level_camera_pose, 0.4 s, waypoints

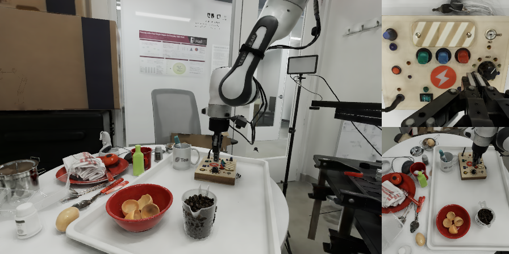R 106 260 688, -1 100 -3, -27 -3 -96, 0. Camera 336, 0 19 98, 100 -2 0
R526565422499600497473497404000

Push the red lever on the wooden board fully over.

R527570424500600500473500404000
